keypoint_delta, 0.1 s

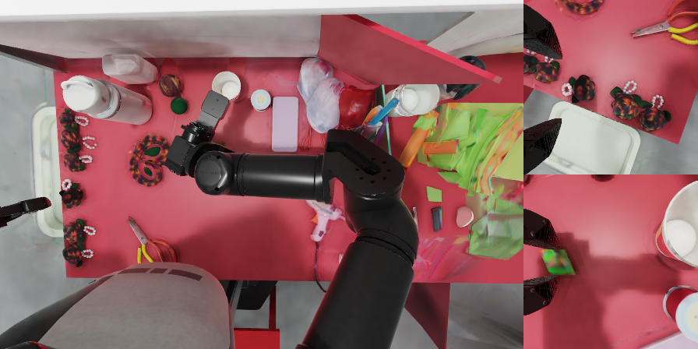R -166 829 -13, 1 100 0, 89 -1 -45, 34. L -577 702 -152, 5 100 -2, -94 4 -33, 78. Camera 848, -4 99 -10, 100 4 0

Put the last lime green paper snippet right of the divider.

R518456493528500486468501516 L500500500496500498504500502
